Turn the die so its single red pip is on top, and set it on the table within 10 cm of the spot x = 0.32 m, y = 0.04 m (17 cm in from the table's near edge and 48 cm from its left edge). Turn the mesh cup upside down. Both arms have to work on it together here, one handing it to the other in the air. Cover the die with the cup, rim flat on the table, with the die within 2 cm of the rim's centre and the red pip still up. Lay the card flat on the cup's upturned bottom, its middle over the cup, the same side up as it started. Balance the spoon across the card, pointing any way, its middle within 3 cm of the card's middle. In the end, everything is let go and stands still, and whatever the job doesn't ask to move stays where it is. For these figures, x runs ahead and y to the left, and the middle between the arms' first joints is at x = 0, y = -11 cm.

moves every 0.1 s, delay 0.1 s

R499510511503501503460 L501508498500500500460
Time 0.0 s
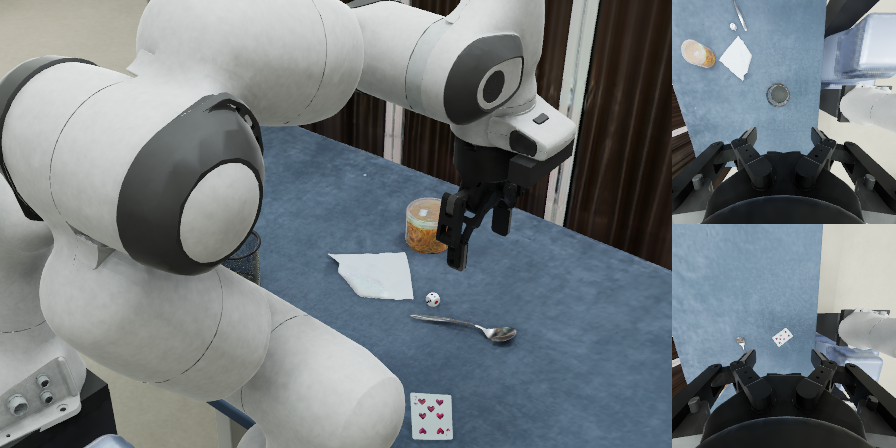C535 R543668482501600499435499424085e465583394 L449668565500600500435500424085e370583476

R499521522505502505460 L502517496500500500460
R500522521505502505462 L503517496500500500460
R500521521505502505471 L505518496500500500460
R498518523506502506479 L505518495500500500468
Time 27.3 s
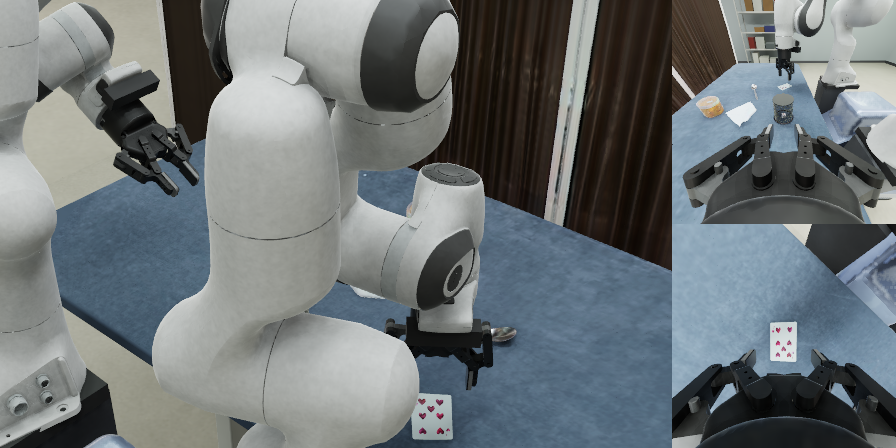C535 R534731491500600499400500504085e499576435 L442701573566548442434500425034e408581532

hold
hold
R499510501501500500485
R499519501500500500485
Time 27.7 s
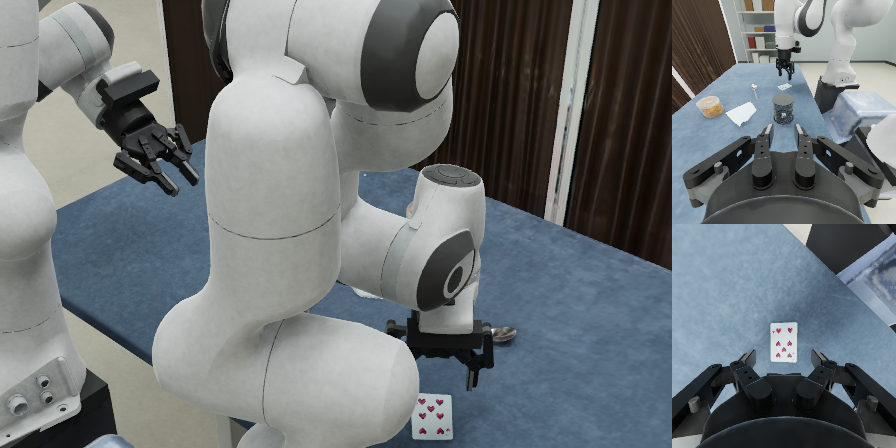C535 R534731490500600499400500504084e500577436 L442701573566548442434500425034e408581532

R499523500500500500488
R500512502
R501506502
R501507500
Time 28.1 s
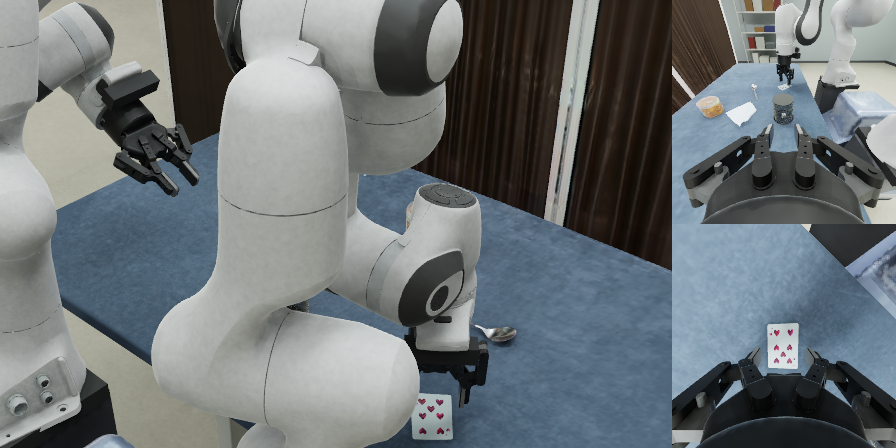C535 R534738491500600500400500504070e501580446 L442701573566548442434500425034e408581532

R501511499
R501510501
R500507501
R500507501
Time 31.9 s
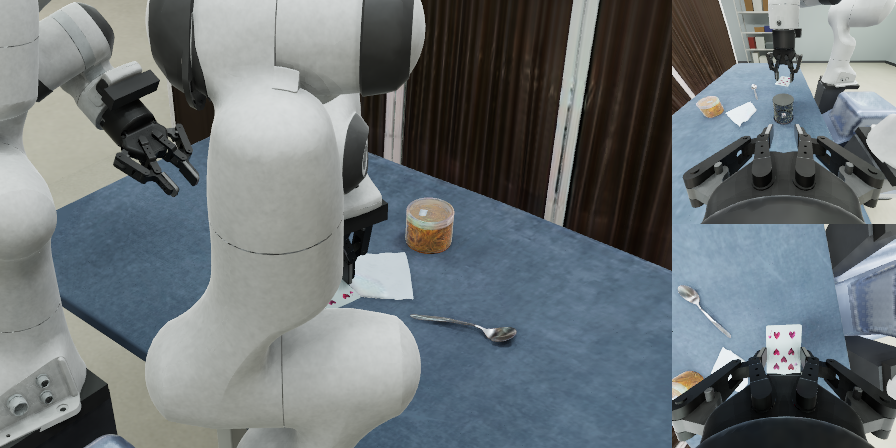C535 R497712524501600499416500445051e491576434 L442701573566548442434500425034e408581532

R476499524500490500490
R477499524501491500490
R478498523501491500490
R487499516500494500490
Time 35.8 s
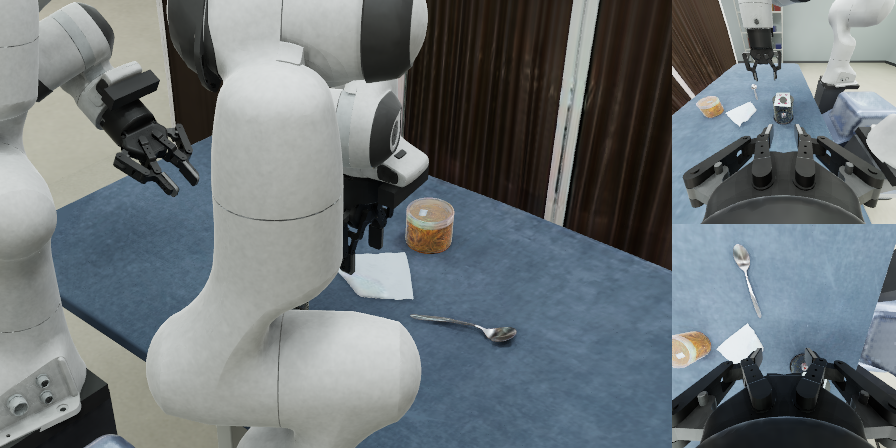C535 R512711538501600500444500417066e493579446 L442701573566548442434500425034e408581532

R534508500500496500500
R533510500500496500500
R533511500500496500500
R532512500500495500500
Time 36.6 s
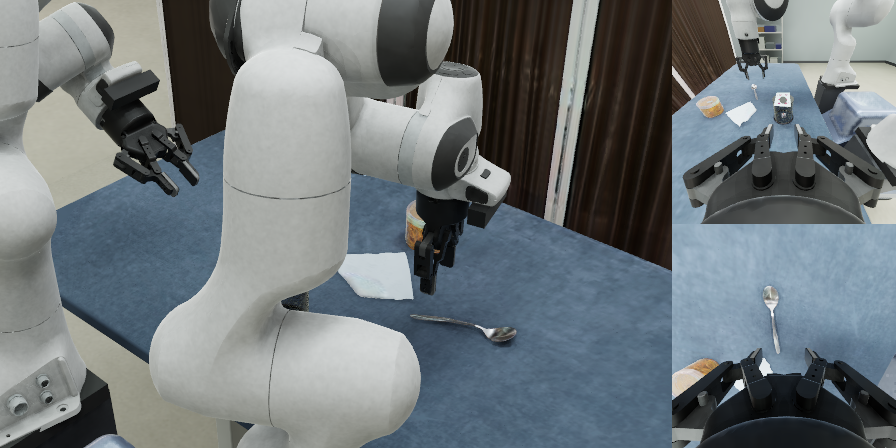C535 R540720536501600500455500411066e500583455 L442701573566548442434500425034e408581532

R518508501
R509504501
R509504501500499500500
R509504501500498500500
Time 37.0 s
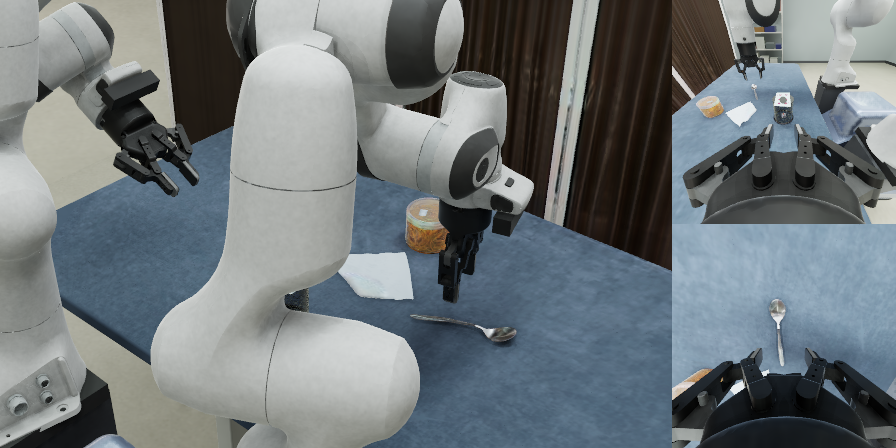C535 R547723536501600500458500409066e503585458 L442701573566548442434500425034e408581532

R511505501
R509504500500499500500
R506503500
R506503501500499500500
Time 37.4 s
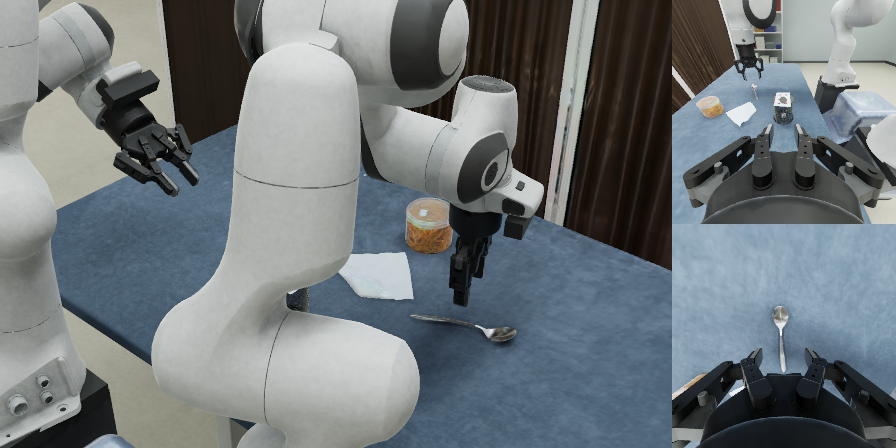C535 R551724536501600500460500408066e504586460 L442701573566548442434500425034e408581532

R507504501
R507504501500499500500
R504502500
hold
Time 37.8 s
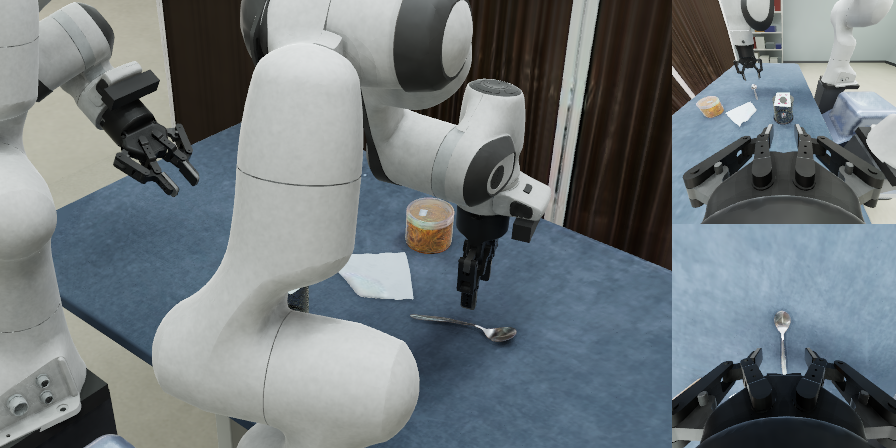C535 R553725536501600500461500408066e505587461 L442701573566548442434500425034e408581532

hold
hold
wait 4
R500512501500499500460
R499522502500498500460
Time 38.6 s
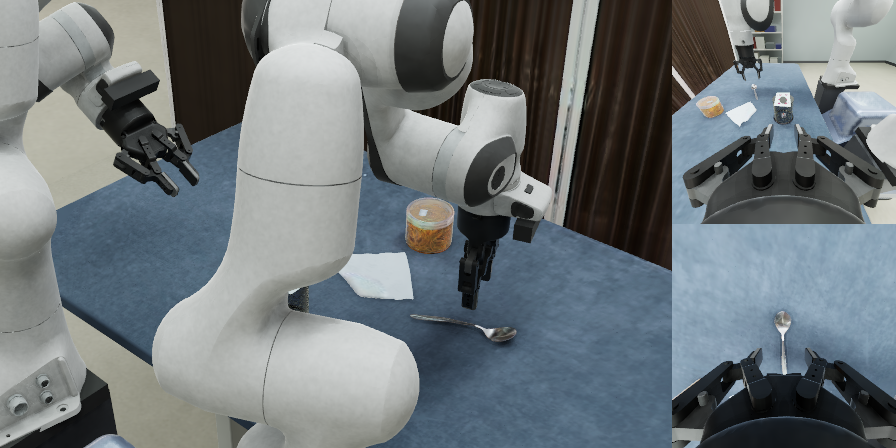C535 R553726536501600500461500408065e506587461 L442701573566548442434500425034e408581532

R500521502500498500461
R501515502500499500469
R501509501500499501478
R500513500500499501487
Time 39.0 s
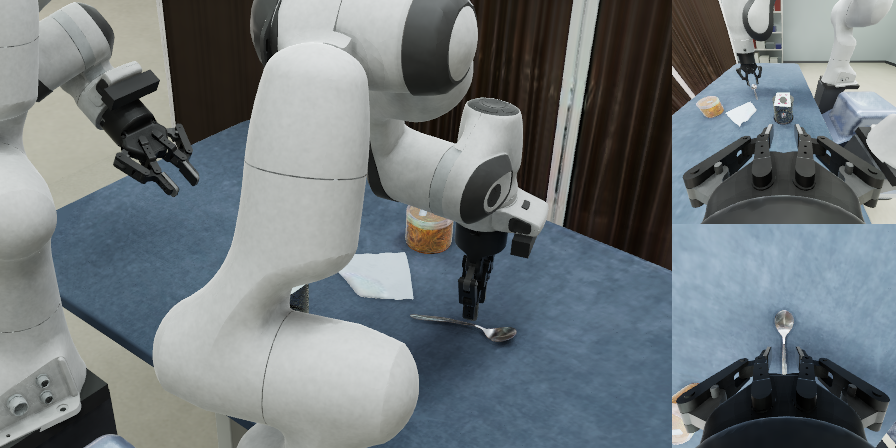C535 R553733536501600500463500407033e507591465 L442701573566548442434500425034e408581532

R500514501
R500510501
R500504500
R501505500
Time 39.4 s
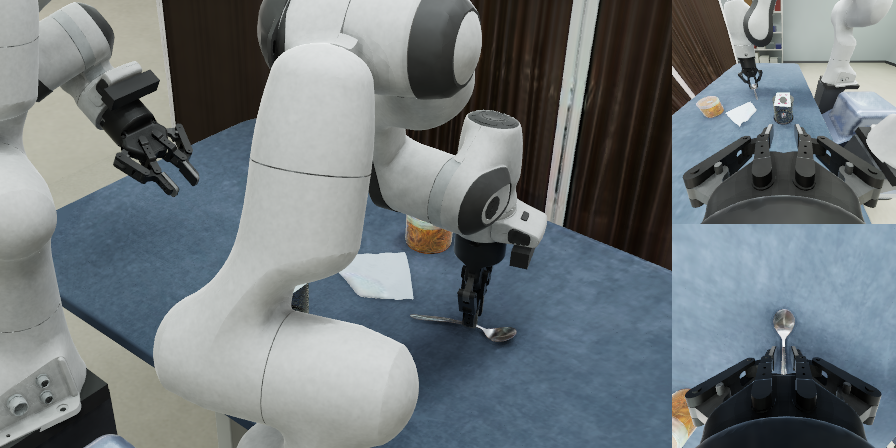C535 R553737536500600500463500407024e509593468 L442701573566548442434500425034e408581532

R501506501
R500509501
R500509501
R500505500
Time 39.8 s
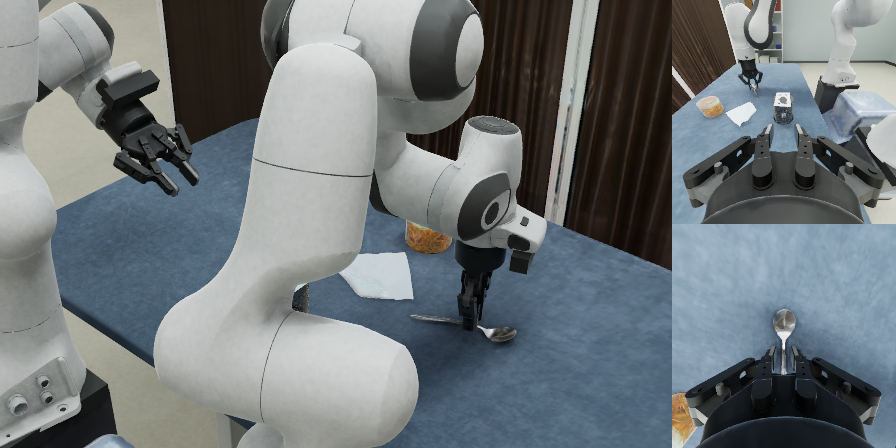C535 R553740536500600500463500407024e509594469 L442701573566548442434500425034e408581532

hold
hold
hold
hold
R500500500500500500476
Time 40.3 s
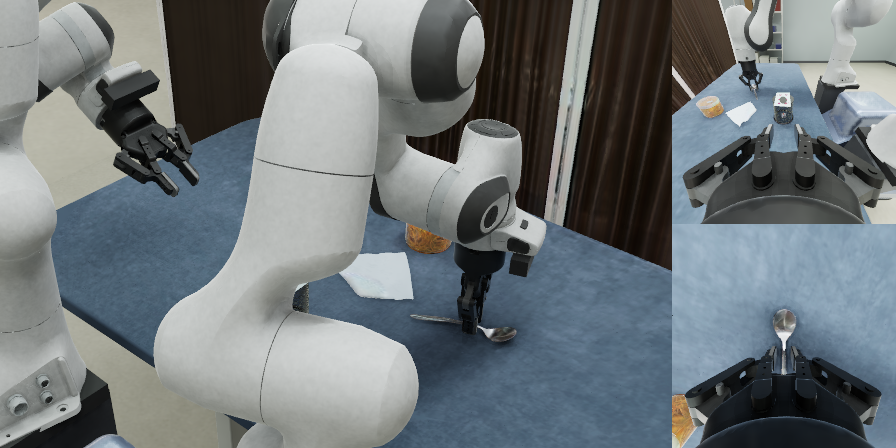C535 R553741536500600500464500407024e510594470 L442701573566548442434500425034e408581532

R500500500500500500476
R500500500500500500479
R500500500500500500488
R500500500500500500495
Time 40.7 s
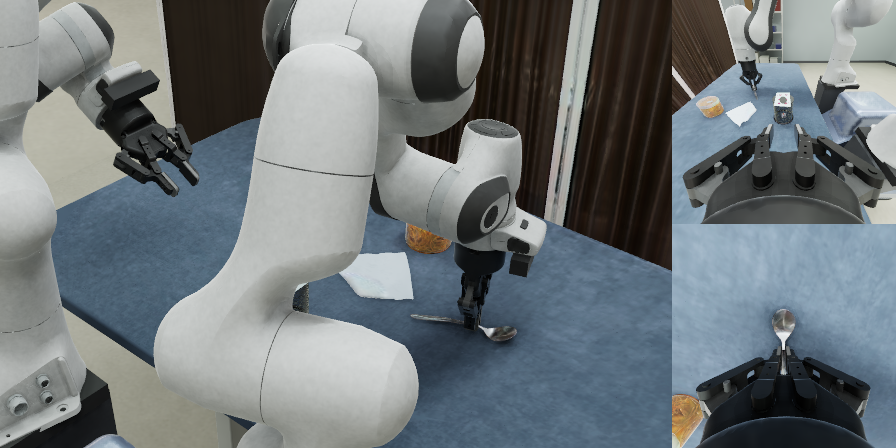C535 R553740536500600500464500407005e509594469 L442701573566548442434500425034e408581532

R500500500500500500495
R496484500500501500495
R492469500
R474458499499504499495
R459460498498507498495
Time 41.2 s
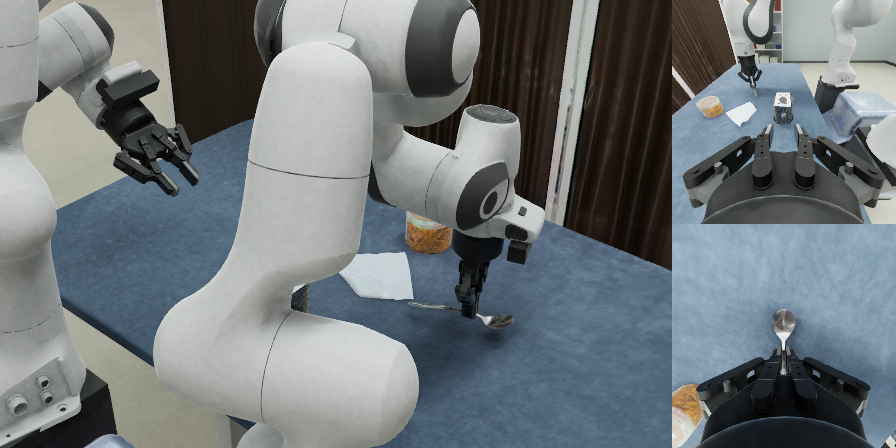C535 R549730537500600500461500408005e506589464 L442701573566548442434500425034e408581532

R450466499498507497495
R453465500499507498495
R458464498499509498495
R456466498498510498495
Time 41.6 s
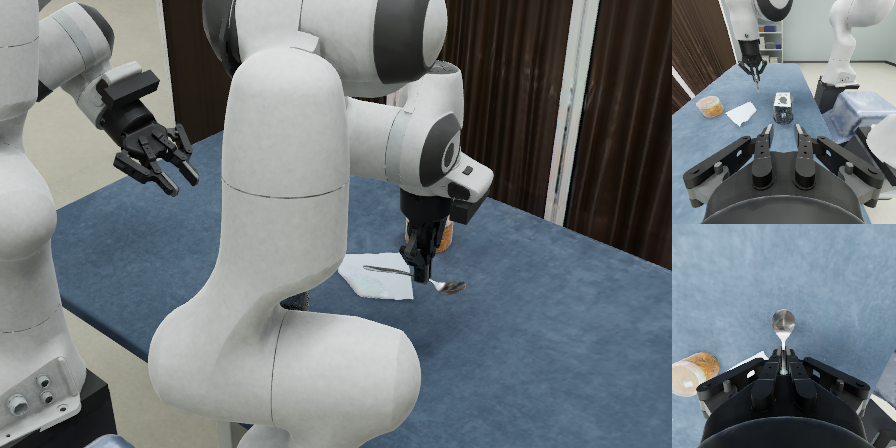C535 R531717538502600499452500412005e498582454 L442701573566548442434500425034e408581532

R457479499499506498495
R462490500499503498495
R469496499500503499495
R480497500
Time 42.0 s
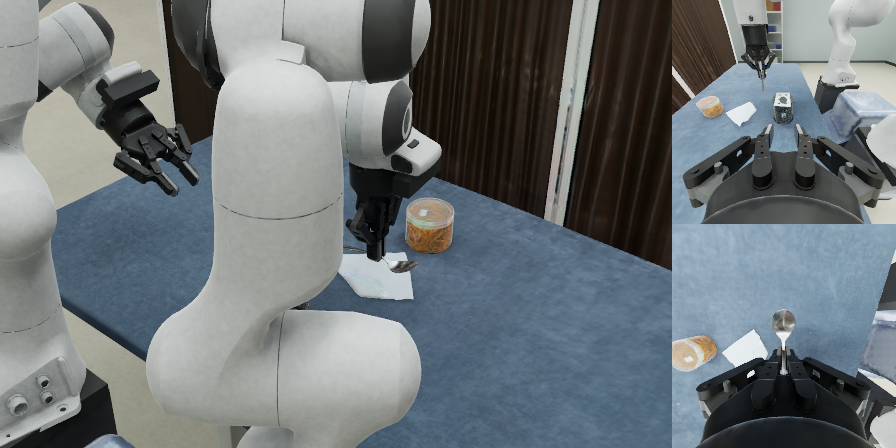C535 R514709539503600497445499416005e493579446 L442701573566548442434500425034e408581532

R476496500500503499495
R473500499499506499495
R462501500499506498495
R473500500499504498495
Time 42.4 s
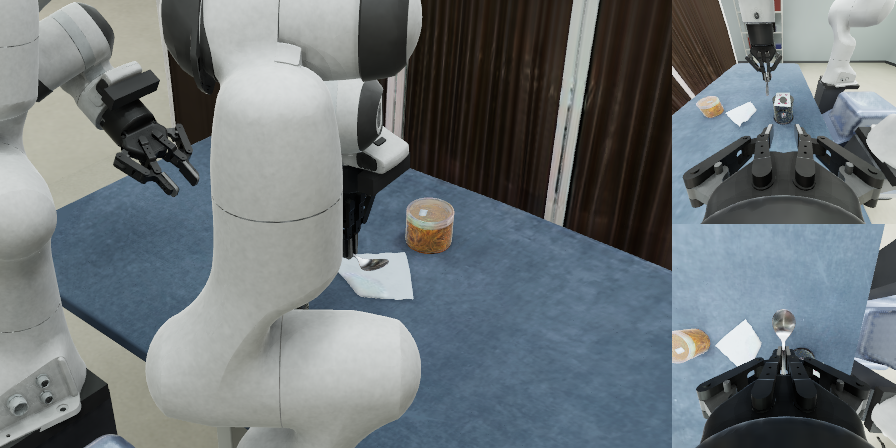C535 R500709540504600496440499420005e491578445 L442701573566548442434500425034e408581532

R478499500499503498495
R475499501499504499495
R464500502500504499495
R473501501500503499495
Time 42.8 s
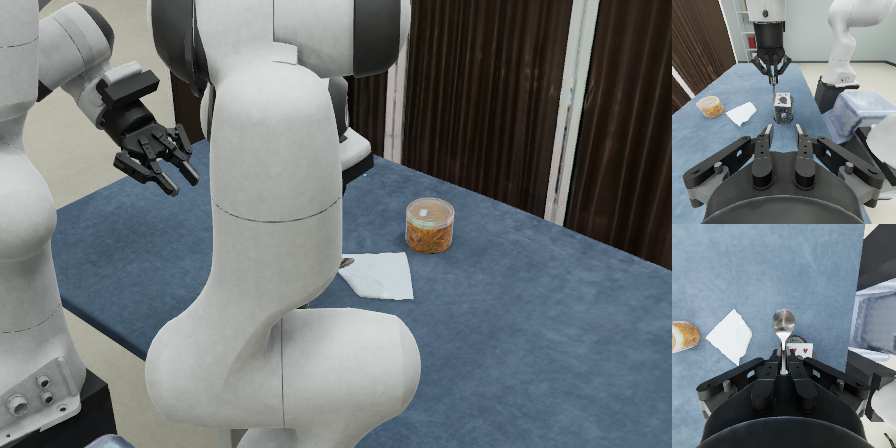C535 R488708540505600495436499423005e489578446 L442701573566548442434500425034e408581532

R484504501500503499495
R488507501500503499495
R483508502500502499495
R487506501
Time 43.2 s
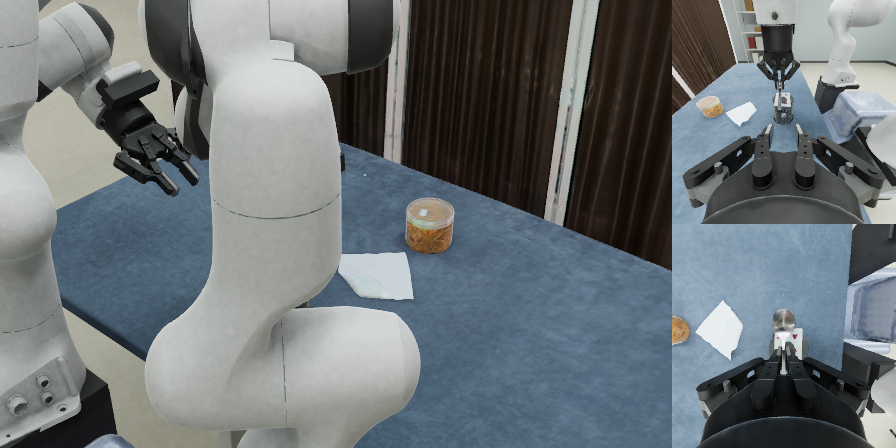C535 R483710540505600495433499425005e487579447 L442701573566548442434500425034e408581532

R496506501
R501508501
R501510501
R501509501
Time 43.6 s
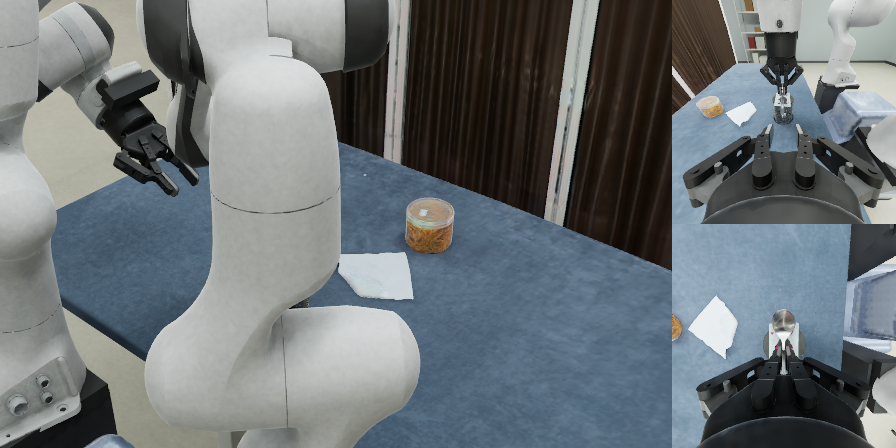C535 R480713541505600495433499426005e486580449 L442701573566548442434500425034e408581532

R501507501
R501507500
R501507500
R501504501
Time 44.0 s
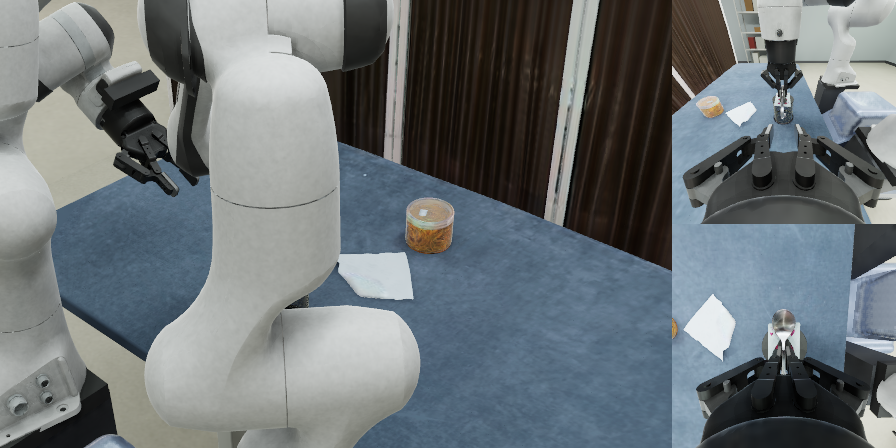C535 R480716541505600495433499426005e486581451 L442701573566548442434500425034e408581532

hold
hold
hold
hold
R500500500500501499524
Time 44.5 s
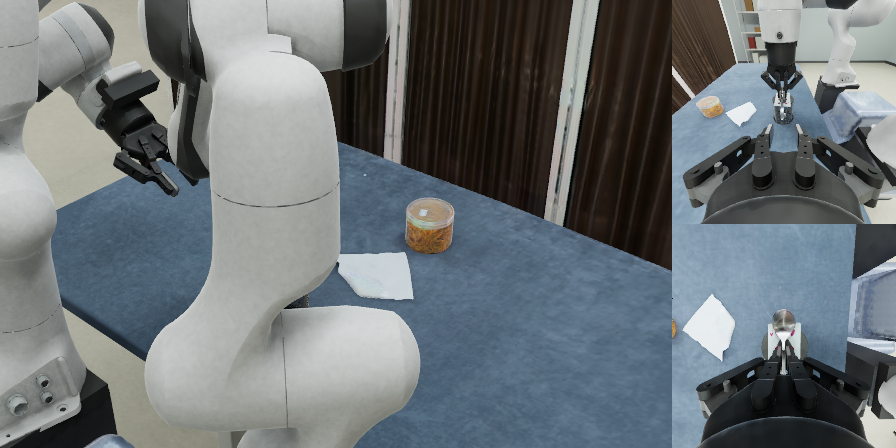C535 R480716541505600495433500426005e486581452 L442701573566548442434500425034e408581532

R500500500500501500524
R500486500499500500522
R500471500499500500514
R504454496500500500506
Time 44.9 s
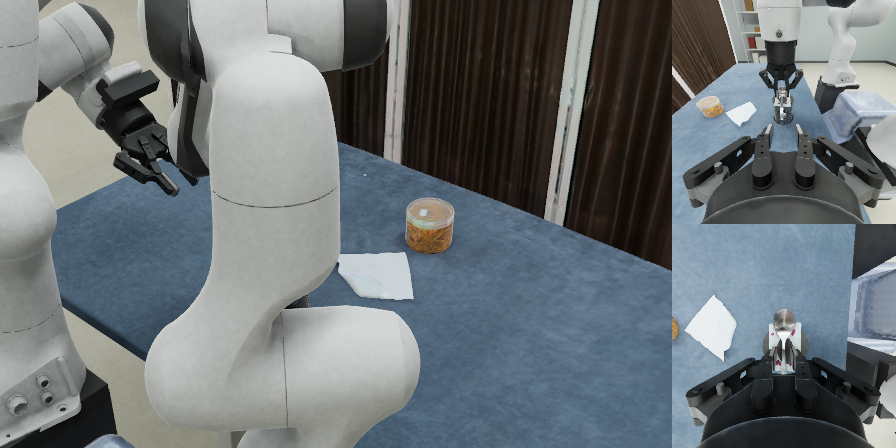C535 R481714541506600494433500426026e486580450 L442701573566548442434500425034e408581532

R508449490
R512458486
R513467487
R507485493
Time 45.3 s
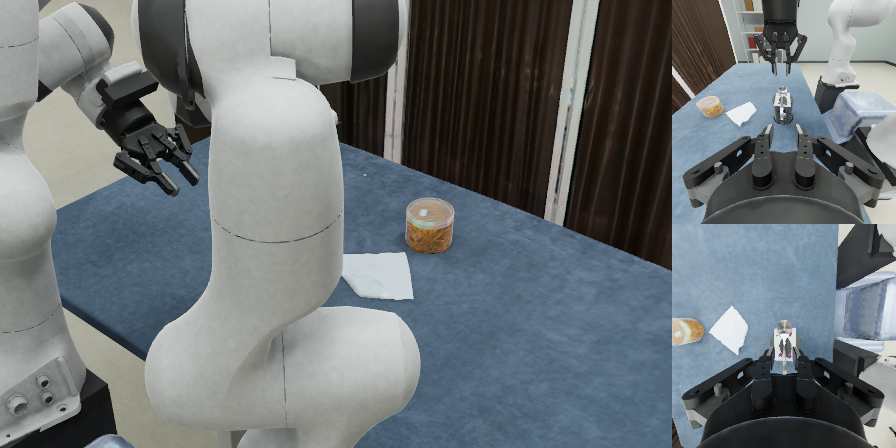C535 R485693538506600495433501426029e488576436 L442701573566548442434500425034e408581532

R502497497
R498503499
R498502499
hold
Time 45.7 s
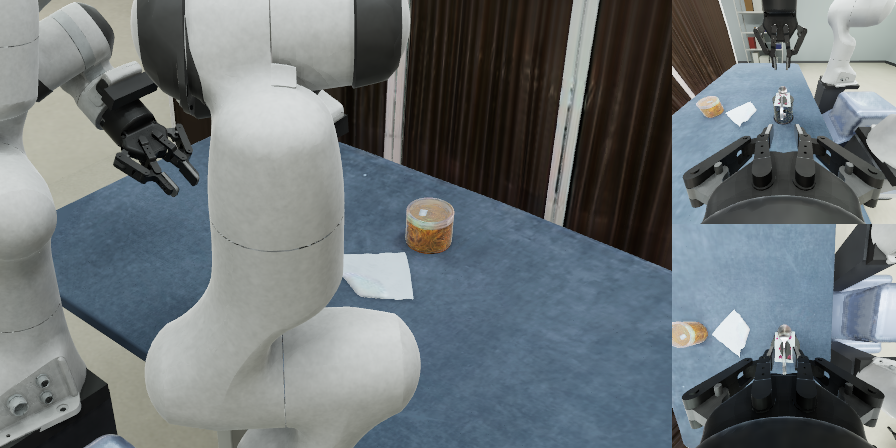C535 R485693537506600495433500426029e488576434 L442701573566548442434500425034e408581532

hold
hold
hold
hold
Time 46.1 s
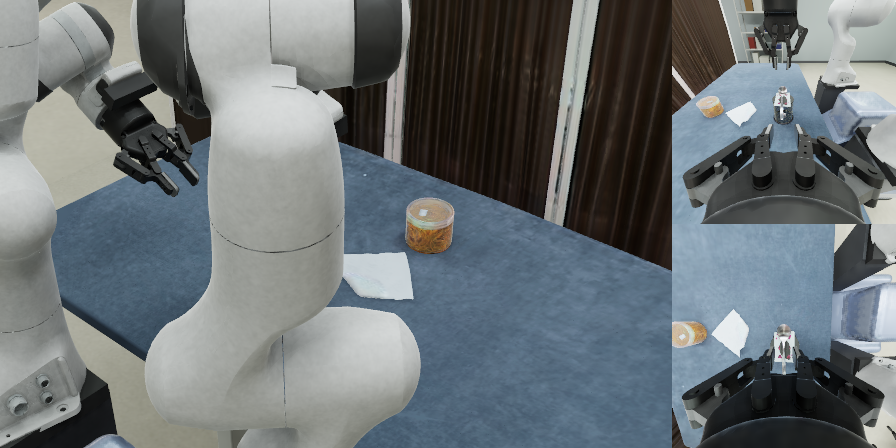C535 R485693537506600495433500426029e488576434 L442701573566548442434500425034e408581532

hold
hold
hold
hold
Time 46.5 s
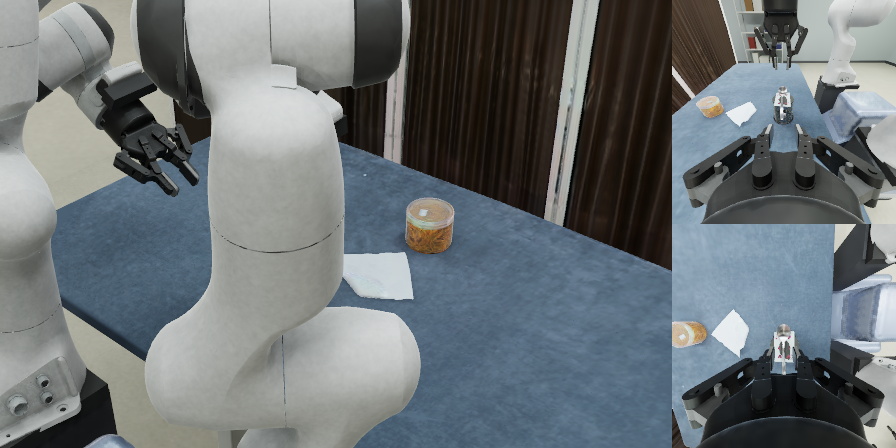C535 R485693537506600495433500426029e488575433 L442701573566548442434500425034e408581532

hold
hold
hold
hold
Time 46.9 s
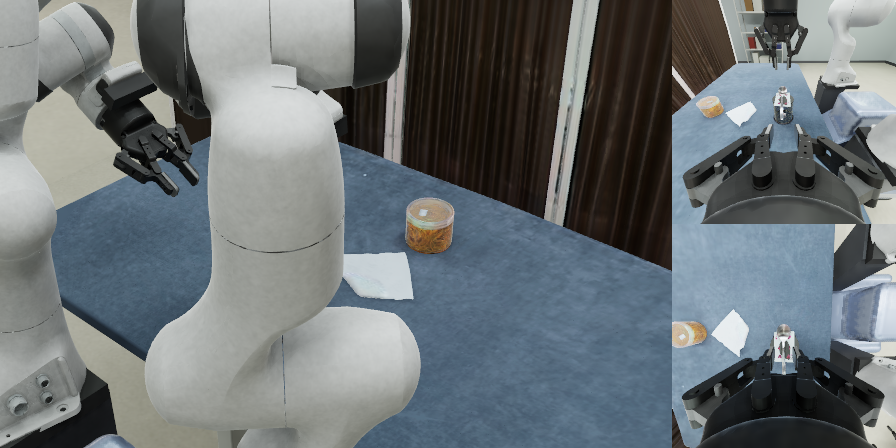C535 R485693537506600495433500426029e488575433 L442701573566548442434500425034e408581532

hold
hold
hold
hold
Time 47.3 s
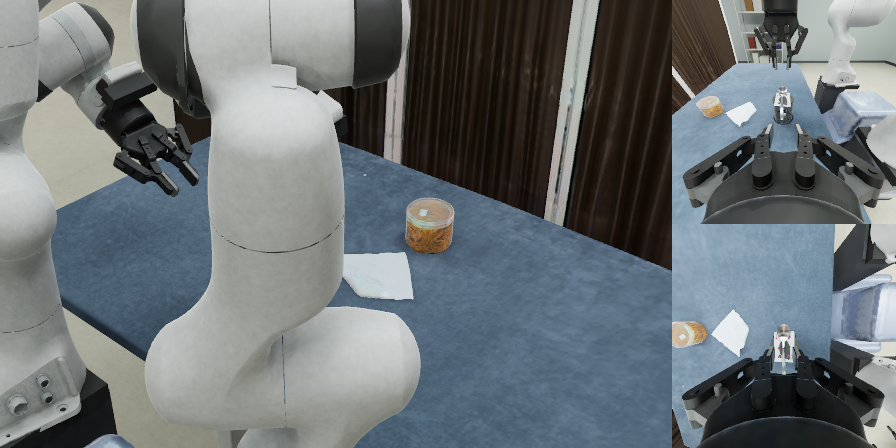C535 R485693537506600495433500426029e488575433 L442701573566548442434500425034e408581532

done
